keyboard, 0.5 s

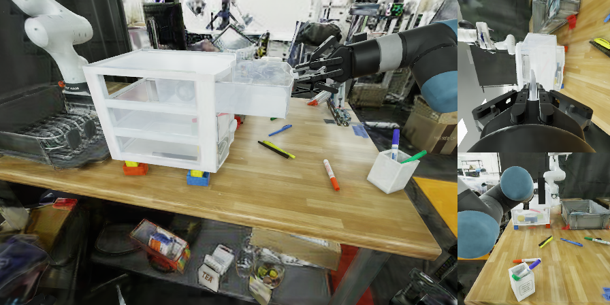R 180 134 559, -94 29 18, 29 96 -6, 15. Camera 423, 1 55 84, 100 -1 0

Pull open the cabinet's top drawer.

> d7 s1 z19
